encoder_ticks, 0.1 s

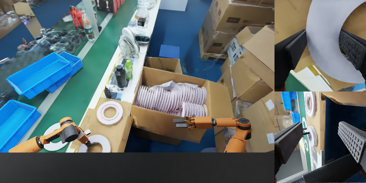R joints 107 -92 -42 -71 40 114 -25, 369 -238 174, 18 87 -47, -9 -46 -88, 57. L joints -88 -65 144 -109 -13 88 -13, 295 320 38, -1 0 -100, -69 -72 1, 49. Torso joints 148. Base. Camera 59 0 924, 59 0 -81, 0 -100 0
3266,1002,1574,1236,2504,3348,1767,57,1044,1306,3689,808,1900,3044,1902,49,148,0,0,2048

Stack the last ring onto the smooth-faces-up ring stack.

3266,1002,1574,1236,2504,3348,1767,60,1044,1305,3689,812,1900,3042,1903,64,148,0,0,2048
